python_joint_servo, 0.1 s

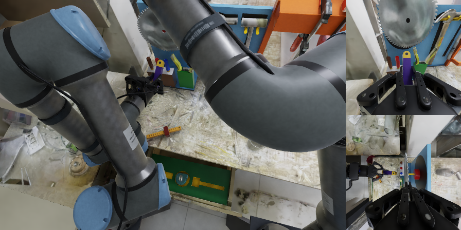R joints -47 -129 -44 -88 99 -46, 648 215 847, 0 22 -98, 100 -2 0, 4. L joints -56 -133 -152 77 53 17, 513 256 634, 92 -10 -38, -11 -99 0, 28. Camera 97 -13 1296, 35 22 -91, 23 -96 -14
right.servo_j([-0.827, -2.256, -0.768, -1.531, 1.736, -0.810])
right.gripper.move(0.004)
left.servo_j([-0.975, -2.325, -2.652, 1.350, 0.932, 0.291])
left.gripper.move(0.028)

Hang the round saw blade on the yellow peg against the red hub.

right.servo_j([-0.824, -2.272, -0.835, -1.449, 1.741, -0.811])
right.gripper.move(0.000)
left.gripper.move(0.001)
